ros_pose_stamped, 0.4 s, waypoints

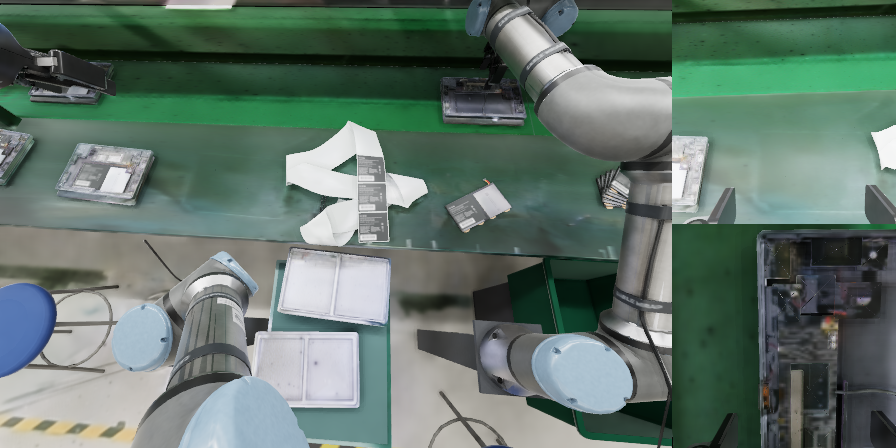R 842 -397 38, -4 0 -100, -100 0 4, 88. L 370 441 431, 48 0 -88, -2 -100 -1, 87. Camera 51 15 753, 33 6 -94, 7 -100 -4
right_pose: {position: {x: 0.8421, y: -0.3973, z: 0.0382}, orientation: {x: 0.708, y: -0.706, z: -0.013, w: 0.014}}
right_gripper: {position: 0.0876}
left_pose: {position: {x: 0.3703, y: 0.4409, z: 0.4310}, orientation: {x: -0.969, y: 0.011, z: -0.247, w: 0.003}}
left_gripper: {position: 0.0873}

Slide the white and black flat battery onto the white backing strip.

right_pose: {position: {x: 0.7863, y: -0.3766, z: 0.0420}, orientation: {x: 0.737, y: -0.676, z: -0.008, w: 0.006}}
